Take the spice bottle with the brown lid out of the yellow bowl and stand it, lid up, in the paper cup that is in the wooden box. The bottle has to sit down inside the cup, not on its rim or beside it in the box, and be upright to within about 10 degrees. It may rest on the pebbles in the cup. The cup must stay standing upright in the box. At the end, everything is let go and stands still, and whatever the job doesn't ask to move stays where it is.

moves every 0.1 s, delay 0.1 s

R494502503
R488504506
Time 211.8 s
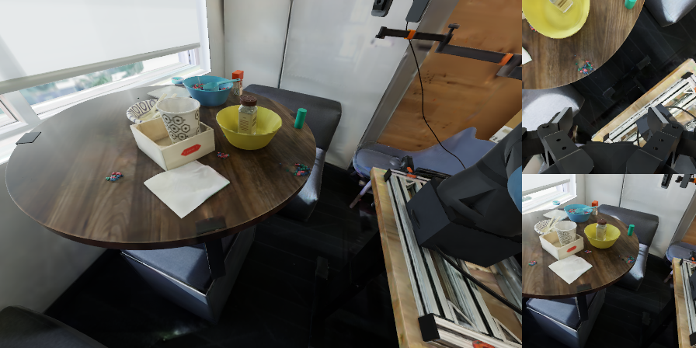C541 R551503344500600499587500549085

R473509514
R459514520
R442521529
R428527536
R419533540
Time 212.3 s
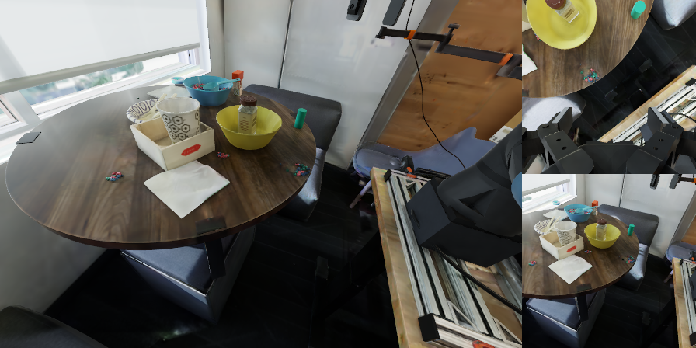C541 R540506350500600499587500549085

R414538543
R412543543
R412548543
R418552540
R424555537
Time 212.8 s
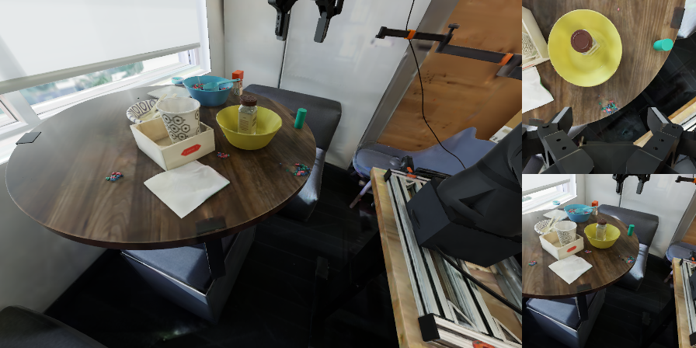C541 R514518363500600499587500549085

R438554530
R450552524
R464544517
R475536511
R485524506
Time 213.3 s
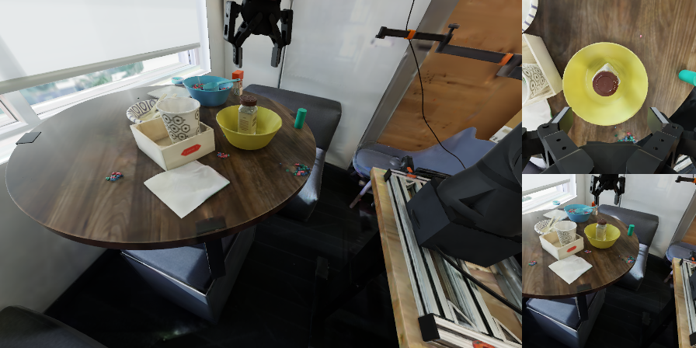C541 R498532372500600499587500549085

R492516503
R496509501
R498505500
R499504499
R499503499
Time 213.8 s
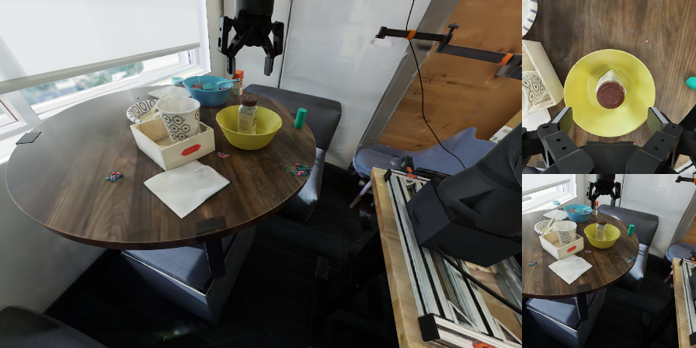C541 R496536373500600499587500549085

R499502499
hold
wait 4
R501505501
R501511503
R500523504501500500494
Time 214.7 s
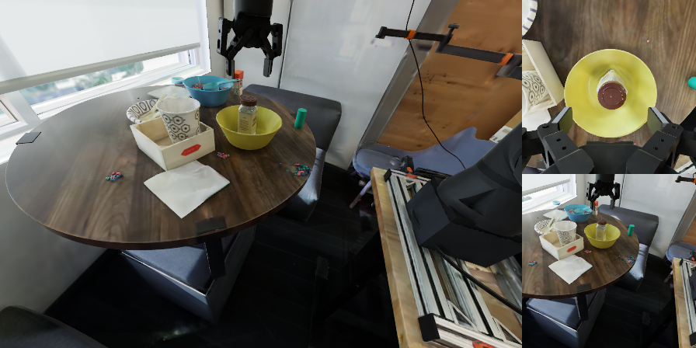C541 R495537373500600499587500549085

R501535505501500500494
R501539505501500500484
R502540504500500500484
R502534503500500500484
R502527502500500500486
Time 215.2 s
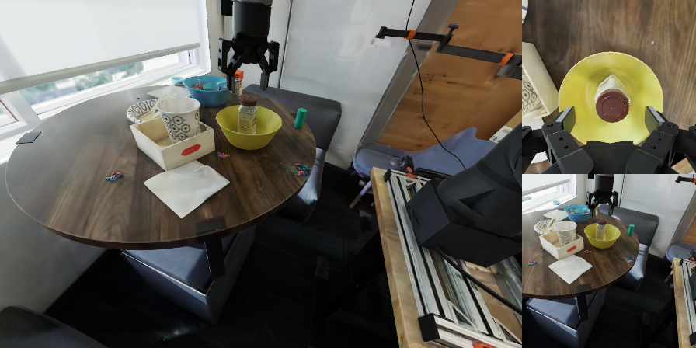C541 R495546374500600500587500549072

R502519501500500500492
R503512501
R503507501
R503504501
R503503501
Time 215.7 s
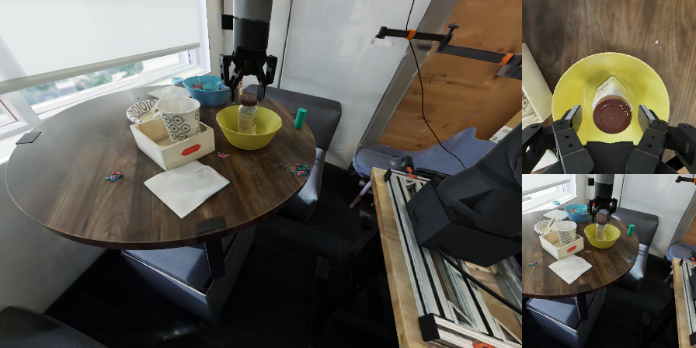C541 R495550374500600500587500549064

R502503501
R502502501
R502502500
hold
hold
hold
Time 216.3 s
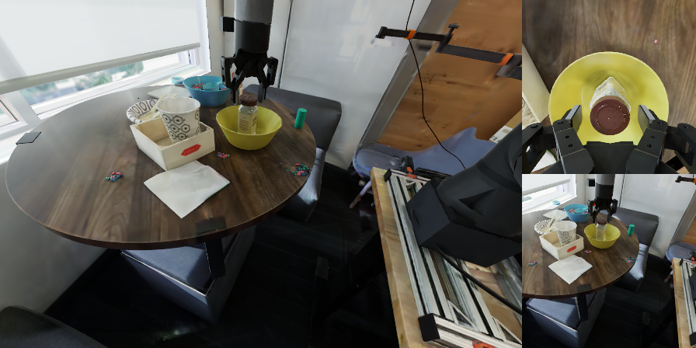C541 R495551374500600500587500549064

hold
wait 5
R499498500500500500460
R499498500500500500460
R499498500500500500460
R499498500
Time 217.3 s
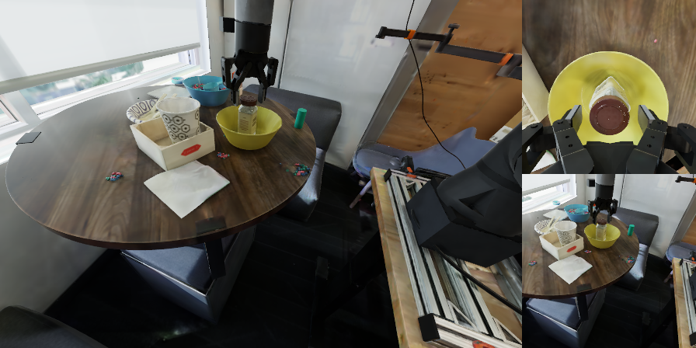C541 R495551374500600500587500549055

R499491500500500500460
R499484500500500500460
R500466500500500500460
R500449500500500500460
R498427499
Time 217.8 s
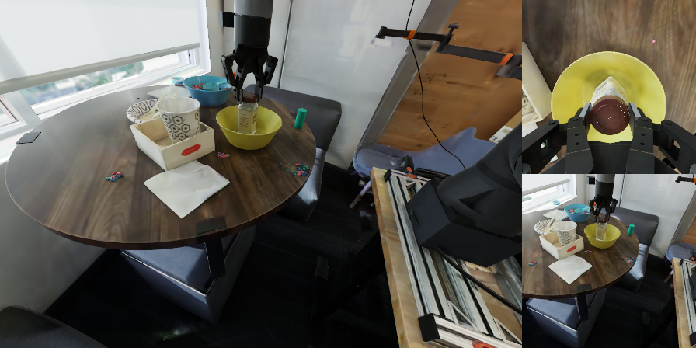C541 R495546374500600499587500549041

R497411498
R482407487
R469408477
R449430462
R434450451
